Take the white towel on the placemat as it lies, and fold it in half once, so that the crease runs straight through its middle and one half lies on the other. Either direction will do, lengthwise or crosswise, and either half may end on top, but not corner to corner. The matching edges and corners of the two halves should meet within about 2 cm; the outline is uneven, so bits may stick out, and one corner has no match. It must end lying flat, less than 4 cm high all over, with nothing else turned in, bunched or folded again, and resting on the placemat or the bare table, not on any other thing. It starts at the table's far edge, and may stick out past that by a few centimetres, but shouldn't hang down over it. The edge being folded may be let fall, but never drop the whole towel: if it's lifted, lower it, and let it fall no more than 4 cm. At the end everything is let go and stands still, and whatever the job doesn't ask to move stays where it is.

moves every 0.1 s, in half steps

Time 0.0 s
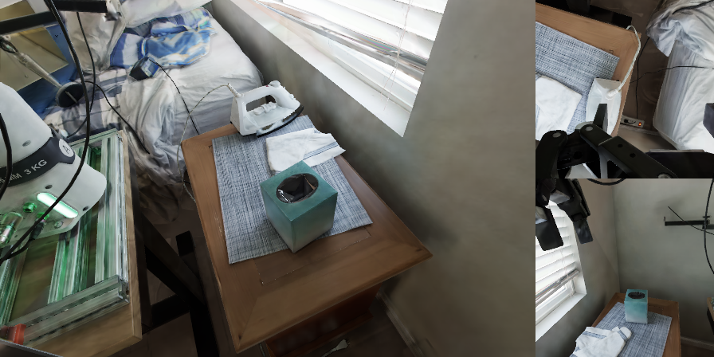C547 R457513423471596498443484580086e390429344

R521526492501490496500
R540550482501480493500
R575590467504464487492
R598620456505452483492
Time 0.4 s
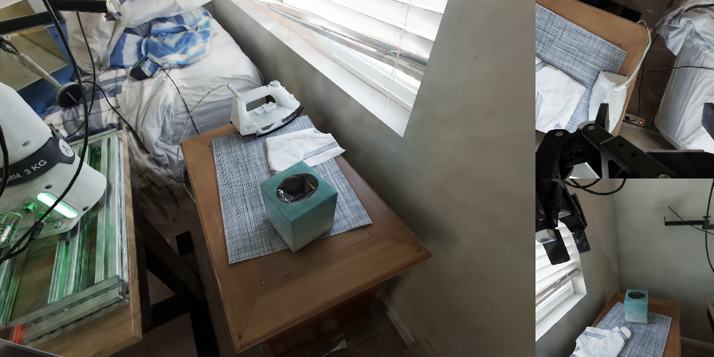C547 R463520421475597496434486574081e393430345

R613638448506446481489
R616644445507442480494
R615642447507440480491
R613638448506440478495
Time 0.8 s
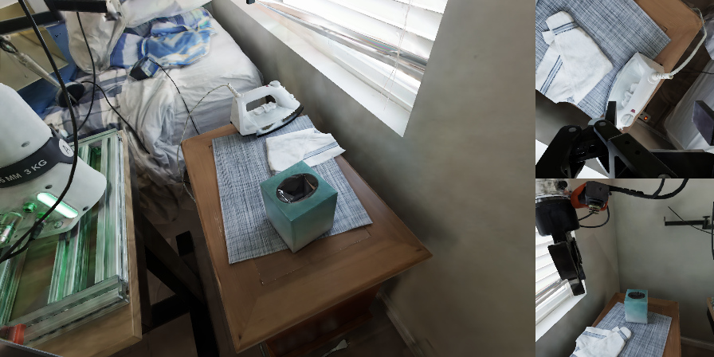C547 R480542413486599494416491553069e401432349

R615636450506440478491
R615634450506440478495
R616636451506440478491
R616636451506438478495
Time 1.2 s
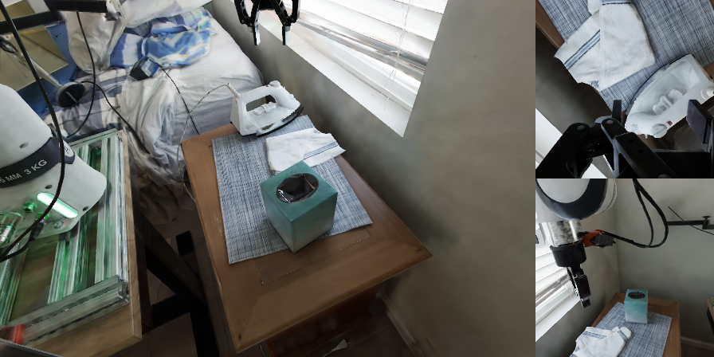C547 R496563405499600495404500526059e412436352

R618638452506438478490
R618638452506438478495
R618640455506440478490
R618642458506440478494
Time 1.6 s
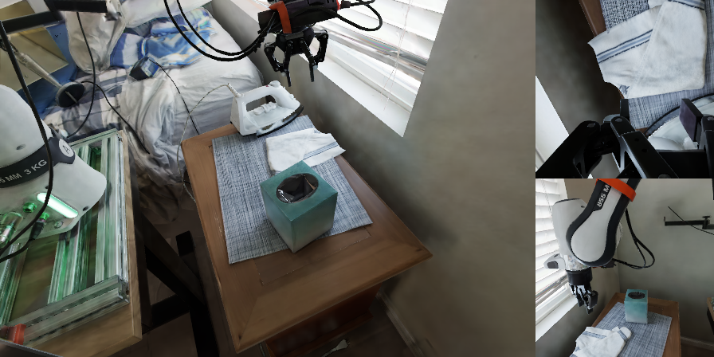C547 R511583397510600499401510497048e427444355

R616646469506442478493
R615650479506444478500
R599642497505454483500
R586632509505464486500
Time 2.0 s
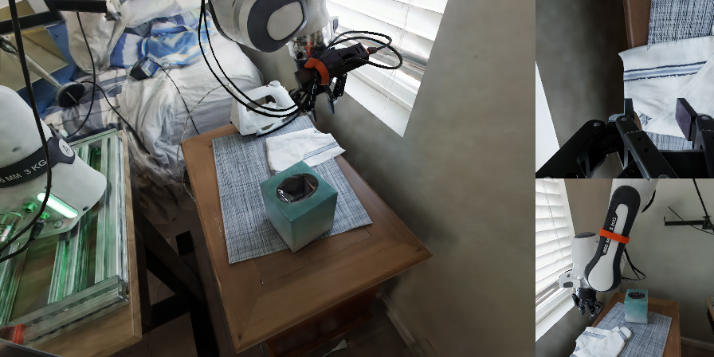C547 R524605392518598505405518474043e443458356

R568604520505474488500
R555580525504480490500
R542546522502486491500
R535520515503490494500
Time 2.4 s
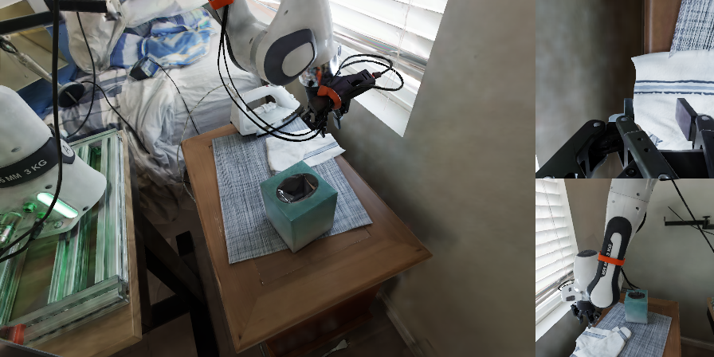C547 R528617394520598507408521466043e451469357

R529504510501494496500
R523496507501494496500
R519496506501496496500
R514498505
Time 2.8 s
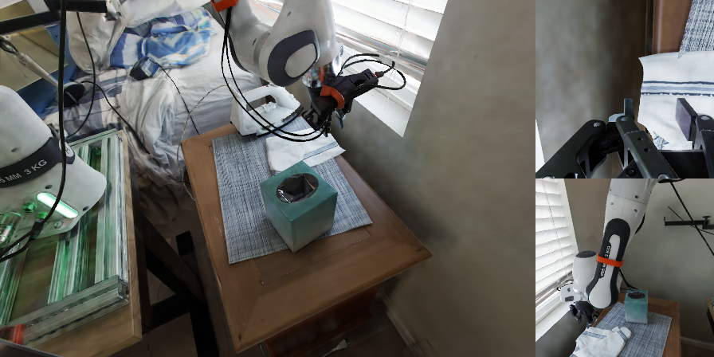C547 R530617394521597508409522465043e452470357

R513500504
R509502502
R506502500
hold
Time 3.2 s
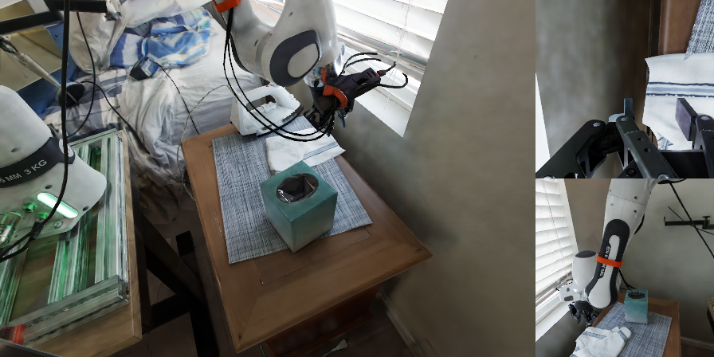C547 R532617394522597508410523464043e452470357

hold
hold
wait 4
R506514503
R514530505497500503500
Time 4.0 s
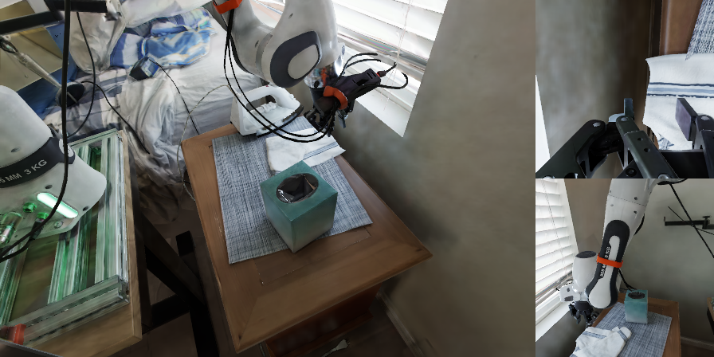C547 R532618395522597509410524464043e453471357

R519550506
R519564506499502504500
R514556505
R511550502
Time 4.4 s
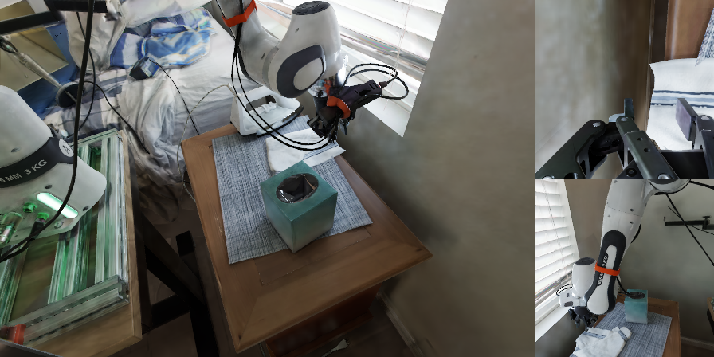C547 R534625395521597509409523465043e455477358

R509540502
R507532501
R506526500
R506518500
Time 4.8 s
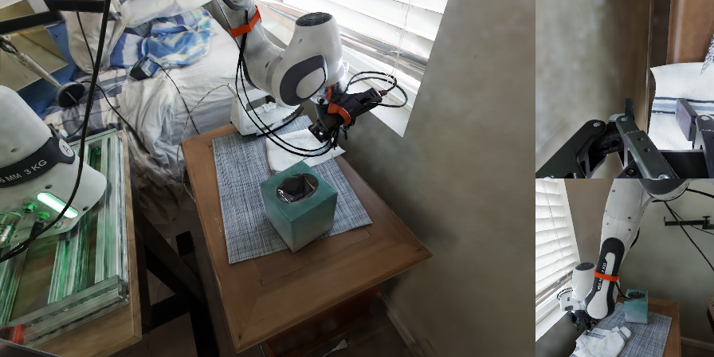C547 R534629396521597509409522465043e457481358

R503510500
R494512495494500510500
R487514494491500519500
R482516490489500525500
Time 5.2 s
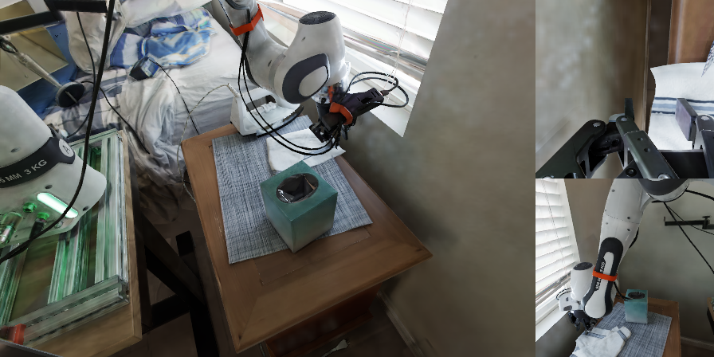C547 R534629396518598507408519464043e457482358

R478516489489500528500
R474518487489500530500
R471520487488500532500
R475518491491502525500
